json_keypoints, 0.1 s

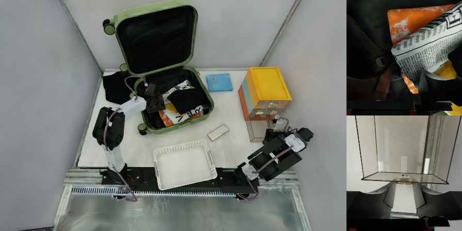R 190 -489 44, 60 6 -80, 7 -100 -2, 39. L 394 125 55, 49 -11 -87, 16 -96 21, 56. Camera -161 2 956, 49 3 -87, 1 -100 -3
{"right": {"points": [118.1, -496.0, 139.7, 188.4, -459.6, 44.8, 192.4, -518.5, 43.6]}, "left": {"points": [335.2, 137.7, 159.2, 400.2, 87.9, 63.5, 387.6, 161.5, 47.2]}}

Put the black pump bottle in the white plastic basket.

{"right": {"points": [110.3, -497.7, 147.3, 175.5, -485.5, 46.9, 176.0, -505.5, 46.8]}, "left": {"points": [339.3, 136.7, 143.0, 401.9, 85.3, 46.4, 390.3, 160.3, 30.1]}}
